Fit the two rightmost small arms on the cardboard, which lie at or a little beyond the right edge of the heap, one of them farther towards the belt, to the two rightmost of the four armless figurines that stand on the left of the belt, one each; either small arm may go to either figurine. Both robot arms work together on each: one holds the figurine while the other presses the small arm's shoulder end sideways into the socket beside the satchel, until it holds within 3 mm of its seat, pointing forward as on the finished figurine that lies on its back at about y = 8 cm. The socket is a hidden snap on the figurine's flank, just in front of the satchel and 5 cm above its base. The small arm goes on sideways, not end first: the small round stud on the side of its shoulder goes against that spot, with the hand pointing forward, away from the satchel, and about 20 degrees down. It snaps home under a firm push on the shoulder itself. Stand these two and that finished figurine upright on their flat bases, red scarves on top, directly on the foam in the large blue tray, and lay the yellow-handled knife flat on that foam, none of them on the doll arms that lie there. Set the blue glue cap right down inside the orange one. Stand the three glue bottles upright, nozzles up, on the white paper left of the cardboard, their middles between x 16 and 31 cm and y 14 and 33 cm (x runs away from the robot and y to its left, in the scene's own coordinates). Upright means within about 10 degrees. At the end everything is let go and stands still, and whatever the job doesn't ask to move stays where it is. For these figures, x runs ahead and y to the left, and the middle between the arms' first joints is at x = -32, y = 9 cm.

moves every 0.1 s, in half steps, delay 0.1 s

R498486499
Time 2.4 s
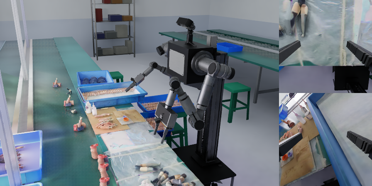C520 R471687776426561472502543590092e588670815 L523686584472596493466498594093e580670595

R499472496503500499500
R483444481513496492470
R467420469524492485470
R457402467529492485460e127526401
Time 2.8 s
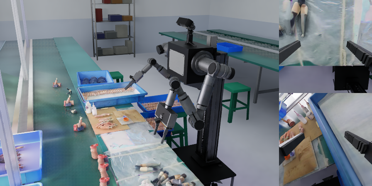C520 R469680774430567474501537593077e569676810 L523686584472596493466498594093e580670595

R454396468530494483464e131448392
R465412474523496489467e232420418
R475436482515498495480e347426451
R491476490507498498491
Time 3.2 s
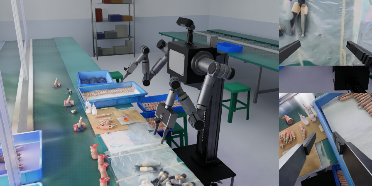C520 R462664768438577484500521598032e512672795 L523686584472596493466498594093e580670595

R499494496
R503500497
hold
hold
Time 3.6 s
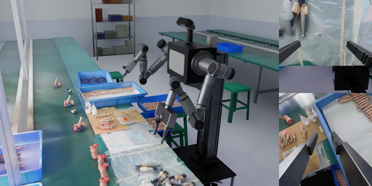C520 R461662768438577485500519598027e506668792 L523686584472596493466498594093e580670595

R503502499
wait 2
R499500497e499498497
R493502495499500497500e498498495
R486504493498500493500e495496490
R477506487499502491500e493494485
R469508480499502491500e492492480
R464512476498500489500e491492478
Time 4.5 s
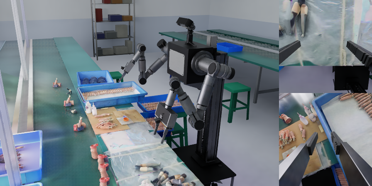C520 R457663766442580485502519598027e505668790 L523686584472596493466498594093e580670595

R460516475499500485500e489490473
R457520472502502484500e487486470
R455524467504500484500e488486468
R453530466506500483500e490484464
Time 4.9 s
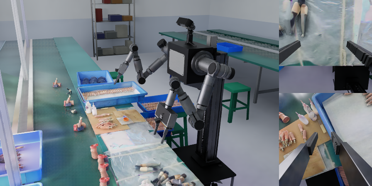C520 R449667761452586486505519598027e502665785 L523686584472596493466498594093e580670595

R455536465509500482500e488482462
R459540462511498483500e488480462
R462544463512496483500e488478462
R466546464517494483500e489476460
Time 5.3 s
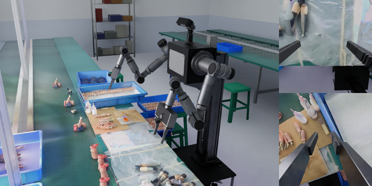C520 R440675753464593492506511599027e500661777 L523686584472596493466498594093e580670595

R470548466521492484500e489474460
R474550467523492485500e491472461
R479550471524490485500e491472461
R484546475526488488500e493472461
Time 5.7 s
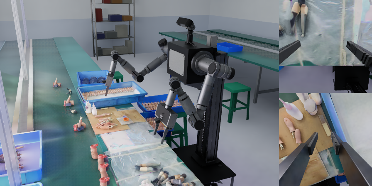C520 R433686747476597505501495600027e498656769 L523686584472596493466498594093e580670595

R489544479527486489500e495472462
R493542485527486489500e496472464
R493536489529486491500e497472467
R495532492528484493500e499474468
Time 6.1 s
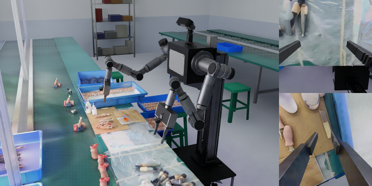C520 R431696743483595525489473596027e496649760 L523686584472596493466498594093e580670595

R497528497527484495500e500476470
R498522499525484496500e501478475
R497518501523484496500e500480477
R497514503520486497500e499480478
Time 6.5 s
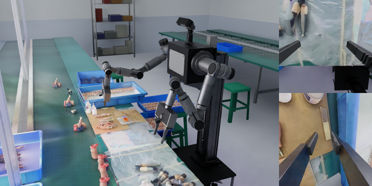C520 R431701743483591539478458588027e496645755 L523686584472596493466498594093e580670595

R499510504518488498500e500484483
R499508502514490497500e500486487
R499506502510494497500e500488489
R499502502506496500500e500494494
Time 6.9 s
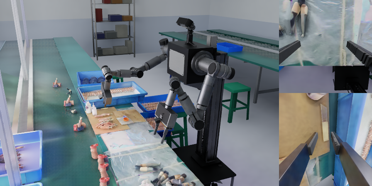C520 R430703744482586548470449581027e496642752 L523686584472596493466498594093e580670595

Re501500498
hold
hold
hold
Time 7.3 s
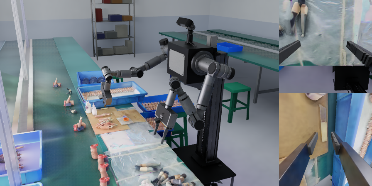C520 R430703744481585549469447579027e496641751 L523686584472596493466498594093e580670595

hold
R499502502500500500474
R499506504500500500474
R497514508500498500483
R496518511
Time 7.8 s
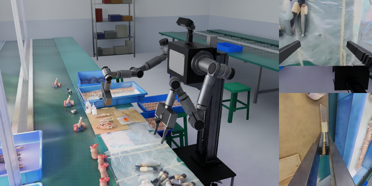C520 R430704744481585549468447579000e497642752 L523686584472596493466498594093e580670595

R497520514500498500500
R497520514
R497520514500498500500
R497520514500496500500
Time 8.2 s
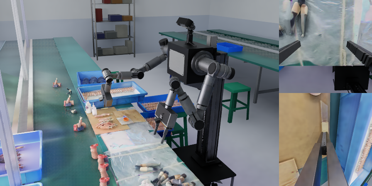C520 R430708746480585549467447578000e497645753 L523686584472596493466498594093e580670595

R495520513
R495522513
R496520511
R496518511
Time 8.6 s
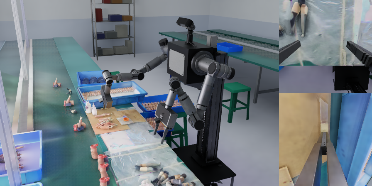C520 R428712749479585548466447578000e498647755 L523686584472596493466498594093e580670595

R495510507
R499508504e508504496
R503508499e509502493
R505506493
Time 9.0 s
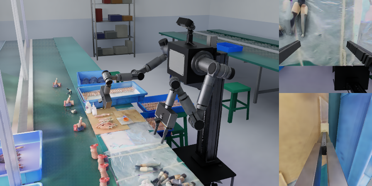C520 R427712750478584549466446577000e498647755 L523686584472596493466498594093e580670595

R507504486
R510504478
R510504478
R511506474
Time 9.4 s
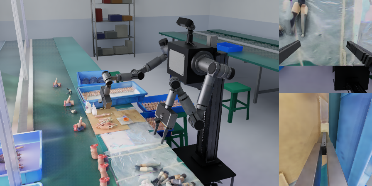C520 R427712749478584550467445577000e498646754 L523686584472596493466498594093e580670595

R510506484
R506488489489500496514
R503474491482500491507
R503480492472502488509
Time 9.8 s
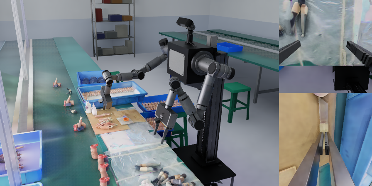C520 R429712744480587545465451580006e498646754 L523686584472596493466498594093e580670595

R496482494467502486500
R494484498466500483511
R495482496465500485508
R495484496465502485512
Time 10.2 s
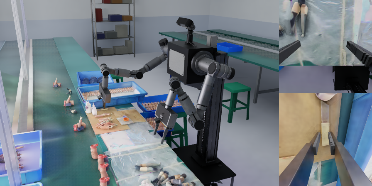C520 R429708743490597523461475588018e495647759 L523686584472596493466498594093e580670595

R494484498467502486508
R496486499474500489507
R498490499484500492500
R498496499492500497500e498494499
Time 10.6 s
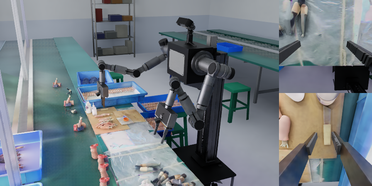C520 R428705742499600502460498592030e491646764 L523686584472596493466498594093e580670595

hold
hold
hold
hold
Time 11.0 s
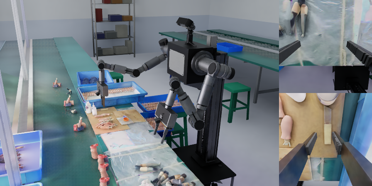C520 R428705742500600499460501592031e491645764 L523686584472596493466498594093e580670595

R499504502
R499508502
R497516503
R494522504
R494524504
R494524504
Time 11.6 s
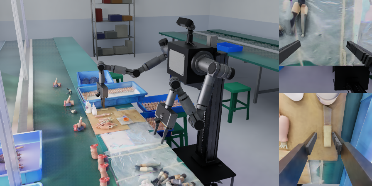C520 R427708743500600500460500591031e491646765 L523686584472596493466498594093e580670595

R497526503
R499526502
R500524500
R500522500
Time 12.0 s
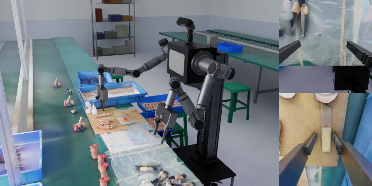C520 R427713743500600500459500591031e491647766 L523686584472596493466498594093e580670595

R500514500
R500510500
R500508500501502498469
R500504500500502500469
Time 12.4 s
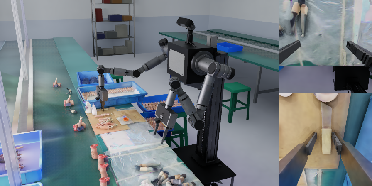C520 R426714743500600499459501591028e491647766 L523686584472596493466498594093e580670595

R500504500500500500476
R502506501501500498483
R501504503500500500483
R501504503502500501483
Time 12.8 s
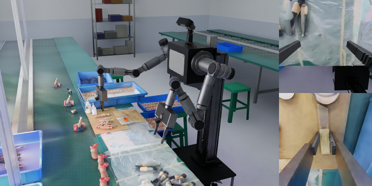C520 R426714742500600498460502592019e491646766 L523686584472596493466498594093e580670595

R506502500
R508496501
R515494501
R518492498
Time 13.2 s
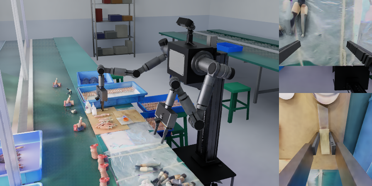C520 R426714743499600499460501592018e492647766 L523686584472596493466498594093e580670595

R520480497
R516466497
R521438514500502500490
R528416529500504500490
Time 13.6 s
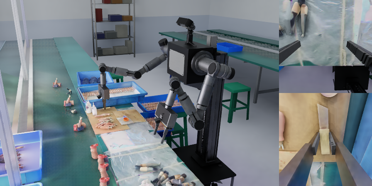C520 R431709743501600500461500592018e494649765 L523686584472596493466498594093e580670595

R531410537500506500490
R533412539
R533414539500506500490
R533416539500506500490
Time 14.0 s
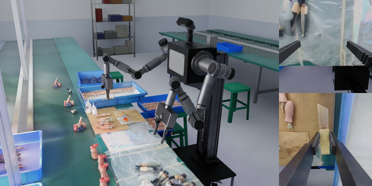C520 R438690750501600500463501593018e494649765 L523686584472596493466498594093e580670595

R524438528499504502490
R515460518
R507482509
R501496504
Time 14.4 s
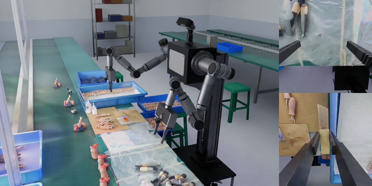C520 R442679755500600500466500594018e492648767 L523686584472596493466498594093e580670595

hold
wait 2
R500502500e501500498
R502506505497498501490e510508495
R505512510492494505490e520518492
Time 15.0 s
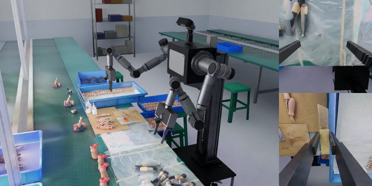C520 R442678757500600500465500594018e492648767 L523686584472596493466498594093e580670595

R508522520491494507490e531528490
R516532533491494507490e538534488
R525540547493494508490e547538487
R538548565495498507490e553540487
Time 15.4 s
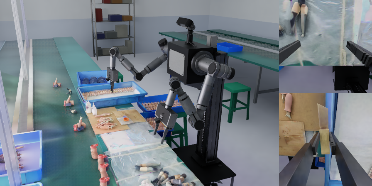C520 R445683762495600493460504592018e498654765 L523686584472596493466498594093e580670595

R552554579e556538486
R568560588501504498490e558534487
R584560596504506495490e557532489
R595558596507508492490e557530491
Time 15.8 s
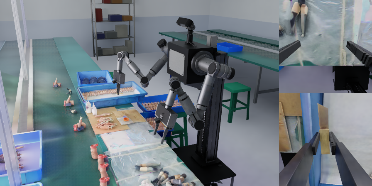C520 R457695780493599492460504592018e510661762 L523686584472596493466498594093e580670595

R600552589510508491490e551524493
R594542574508508490490e545520493
R578528556505506491490e533514497
R548516532505504493490e520508499
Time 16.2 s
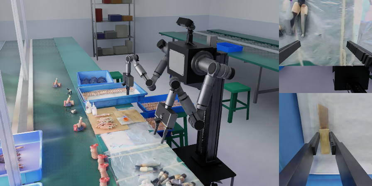C520 R476704797498600498465501594018e519666761 L523686584472596493466498594093e580670595

R519506511e509502499
R506502502
hold
hold
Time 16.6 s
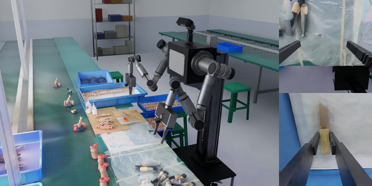C520 R480705800500600500466500594018e521667761 L523686584472596493466498594093e580670595

hold
R500504500
R500506500
R500512500497500501490
R500520500
R500520500
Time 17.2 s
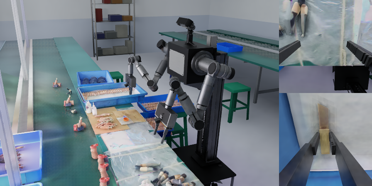C520 R480707800500600499466501594018e522667761 L523686584472596493466498594093e580670595

R500516500
R500510500
R501506498
R500502500500500500514
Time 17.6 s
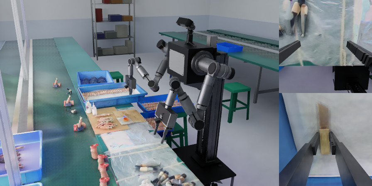C520 R480710800500600499466501594018e524668761 L523686584472596493466498594093e580670595

R502500501498500499514
R502500501498500499510
hold
hold
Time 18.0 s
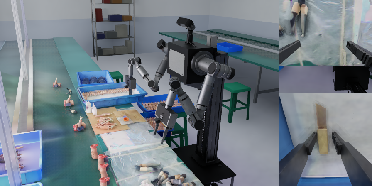C520 R480710801499600499466501594031e523667761 L523686584472596493466498594093e580670595

hold
R500484500
R500470500
R498438489500492500500
R498412482502486501500
R496430482501488503506
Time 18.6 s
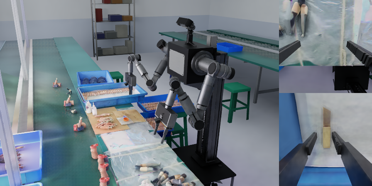C520 R480701798500600498462502592031e519666761 L523686584472596493466498594093e580670595

R496458482499490502506
R500482489500494500500e488486487
R501496498e494490487
hold
